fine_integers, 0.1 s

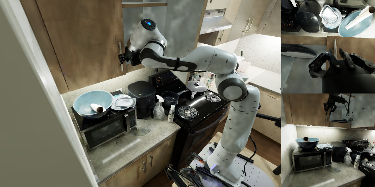R 702 235 716, 69 -7 -72, 7 100 -2, 38. Camera 0 730 1061, 60 -55 -58, -67 -74 0
70183,23539,71551,722,23690,-615,3767

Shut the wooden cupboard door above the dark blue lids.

65186,24155,73017,368,23607,-239,3851
